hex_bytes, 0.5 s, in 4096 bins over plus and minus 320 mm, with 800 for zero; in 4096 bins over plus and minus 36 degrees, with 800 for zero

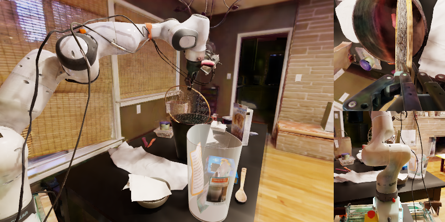R 125 75 887, -3 88 47, -49 40 -78, 9. Camera 553, 0 22 98, 100 0 0

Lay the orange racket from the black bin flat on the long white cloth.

78E81A68F87780F7EEFEF
